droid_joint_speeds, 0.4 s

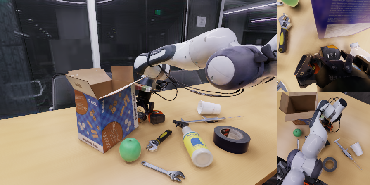R joints 5 62 -1 -48 22 102 63, 752 153 21, -15 37 -92, 91 42 2, 82. Camera 65 438 400, 88 -37 -30, -39 -92 -2

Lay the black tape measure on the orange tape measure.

[0.00, 0.00, 0.00, 0.01, 0.00, -0.01, 0.00, 0.08]
